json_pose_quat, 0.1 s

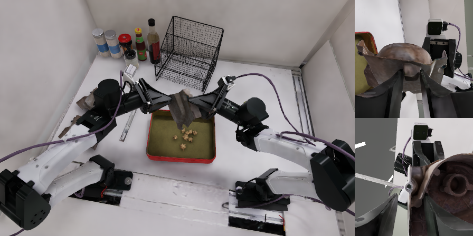R 201 0 300, 34 91 22, 21 15 -97, 40. L 223 84 267, 59 -79 -14, -15 -28 95, 24. Camera -171 22 826, 50 3 -86, 8 -100 2
{"right": {"position": [0.201, 0.000, 0.300], "rotation": [0.755, -0.623, 0.066, -0.195], "gripper": 0.040}, "left": {"position": [0.223, 0.084, 0.267], "rotation": [0.586, 0.744, 0.130, 0.295], "gripper": 0.024}}

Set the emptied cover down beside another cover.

{"right": {"position": [0.203, -0.002, 0.298], "rotation": [0.751, -0.628, 0.069, -0.193]}, "left": {"position": [0.223, 0.086, 0.272], "rotation": [0.589, 0.738, 0.127, 0.303], "gripper": 0.000}}
